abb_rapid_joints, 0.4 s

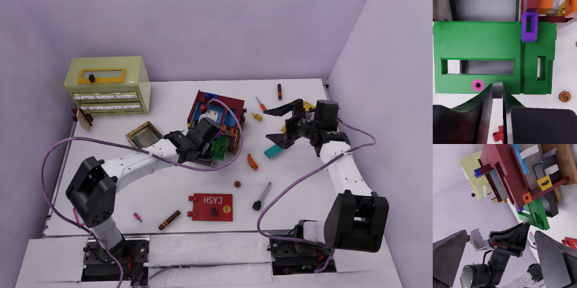R joints -7 76 55 -19 -41 72, 353 -210 223, 66 58 -49, -48 -18 -86, 87. L joints -50 100 76 -30 -22 -25, 318 11 129, 64 -18 -74, -29 -96 -1, 12. Camera -156 -6 958, 51 -3 -86, -4 -100 1
T_ROB_R: MoveAbsJ [-7.2,76.1,54.6,-18.5,-40.9,72.3], vmax, fine, tool0;
T_ROB_R: g_MoveTo 86.8;
T_ROB_L: MoveAbsJ [-49.8,100.2,76.2,-29.5,-22.0,-25.4], vmax, fine, tool0;
T_ROB_L: g_MoveTo 12.0;

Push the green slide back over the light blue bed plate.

T_ROB_R: g_MoveTo 86.5;
T_ROB_L: MoveAbsJ [-50.9,97.1,73.2,-27.5,-23.2,-25.8], vmax, fine, tool0;
T_ROB_L: g_MoveTo 0.0;
